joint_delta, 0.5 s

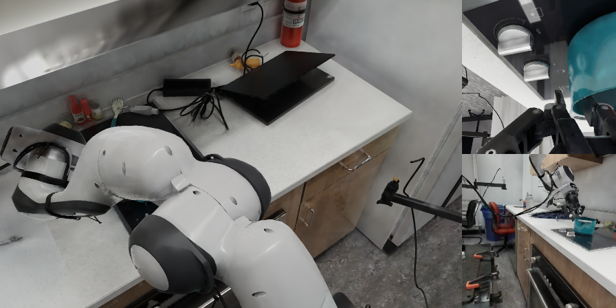R joints 6 41 13 -78 -44 86 137, 635 9 274, -22 -67 -71, 95 -31 1, 24. Camera 5 185 1077, 55 -39 -74, -57 -82 0

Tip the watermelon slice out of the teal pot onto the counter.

R500502499501504500499499
